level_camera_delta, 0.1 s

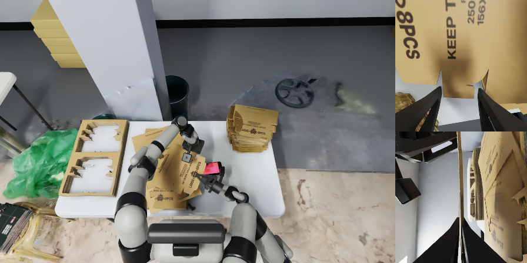R -10 1108 426, -84 0 54, 0 100 0, 3. L -36 1095 564, 0 100 0, -94 0 34, 48. Camera 1260, -1 85 53, 100 1 0

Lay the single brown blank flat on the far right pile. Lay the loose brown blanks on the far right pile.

R500500500500500500497 L501489499500500500499
